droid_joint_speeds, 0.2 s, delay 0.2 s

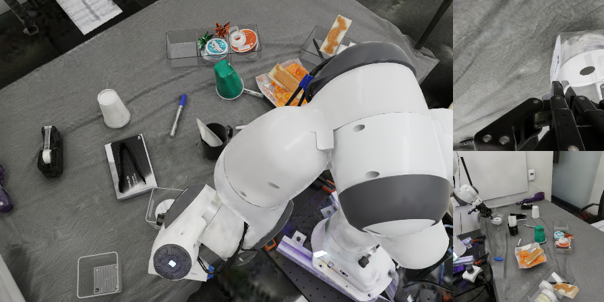R joints 78 9 -27 -151 -57 148 152, 313 272 99, 42 -28 -86, 73 67 14, 3. Camera 14 371 1055, 35 -29 -89, -65 -76 -1

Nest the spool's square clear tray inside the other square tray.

[-0.11, -0.11, 0.02, -0.16, 1.39, 0.42, -1.47, 1.00]
